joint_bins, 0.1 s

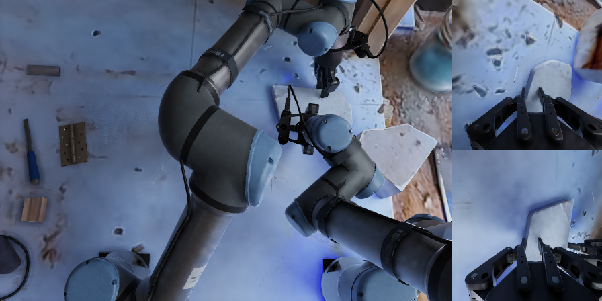R joints -48 -94 -146 -14 74 -47, 428 -194 30, 38 -2 -93, 92 -8 38, 31. L joints -120 -145 -51 -89 76 48, 551 -250 29, -34 -9 -94, -91 -21 35, 33. Camera 74 16 973, 29 2 -96, 3 -100 -1

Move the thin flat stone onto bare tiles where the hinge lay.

128 129 128 127 128 128 87 128 128 129 127 128 128 97
